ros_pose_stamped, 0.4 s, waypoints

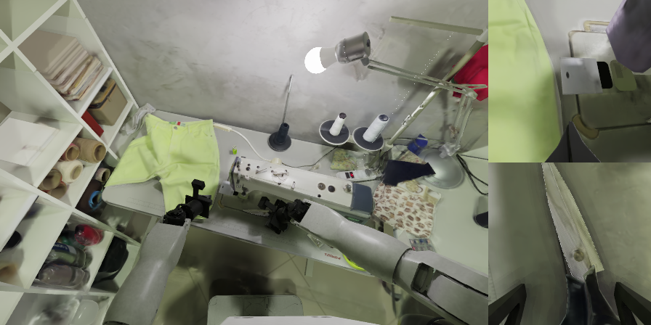R 457 -54 14, 18 38 -91, 88 -47 -2, 74. L 521 196 77, 64 -40 -65, -37 -91 20, 0. Base. Head 0 60. Camera 161 59 990, 50 0 -87, -1 -100 0
right_pose: {position: {x: 0.4566, y: -0.0544, z: 0.0138}, orientation: {x: -0.837, y: -0.503, z: -0.182, w: 0.120}}
right_gripper: {position: 0.0742}
left_pose: {position: {x: 0.5207, y: 0.1964, z: 0.0771}, orientation: {x: 0.899, y: -0.133, z: 0.383, w: 0.167}}
left_gripper: {position: 0.0000}
base: {forward: 0.0000, left: 0.0000, turn_left: 0.000}
head: {pan: 0.000, tilt: 1.048}

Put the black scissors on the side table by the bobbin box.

right_pose: {position: {x: 0.4565, y: -0.0521, z: 0.0141}, orientation: {x: -0.839, y: -0.501, z: -0.179, w: 0.115}}
right_gripper: {position: 0.0756}
left_pose: {position: {x: 0.5207, y: 0.1965, z: 0.0770}, orientation: {x: 0.900, y: -0.136, z: 0.380, w: 0.165}}
base: {forward: -0.0001, left: 0.0000, turn_left: 0.000}
